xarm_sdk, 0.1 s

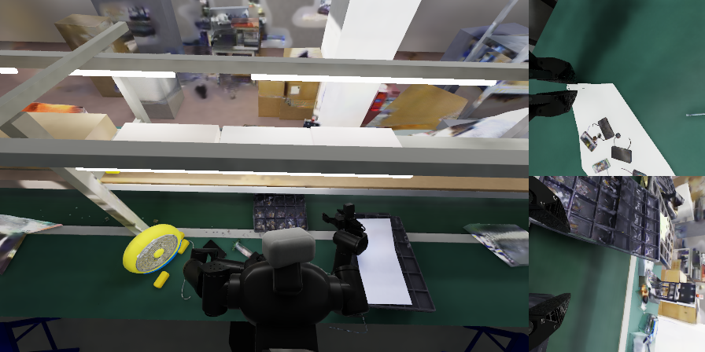R 483 -332 226, 78 22 -59, 27 -96 -1, 92. L 102 -3 15, -25 -24 -94, 69 -73 0, 8. Camera -111 77 1307, 62 -1 -78, 1 -100 2
right.set_servo_cartesian([483.1, -331.9, 226.3, -179.3, -54.1, 14.9])
right.set_gripper_position(850)
left.set_servo_cartesian([101.5, -2.7, 14.6, -179.9, 20.3, 43.5])
left.set_gripper_position(78)

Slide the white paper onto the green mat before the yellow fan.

left.set_servo_cartesian([103.6, -2.1, 14.8, -179.9, 20.2, 43.9])
left.set_gripper_position(0)
